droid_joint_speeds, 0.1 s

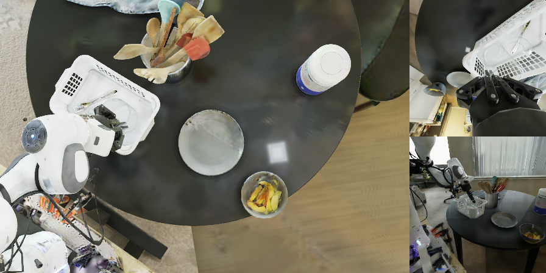R joints -12 -9 13 -157 -41 164 71, 458 3 141, 32 -21 -92, 52 86 -2, 8. Camera 506 -248 1385, 5 4 -100, 57 -82 0

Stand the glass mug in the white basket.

[0.00, -0.01, 0.01, 0.00, 0.01, -0.01, -0.01, 1.00]
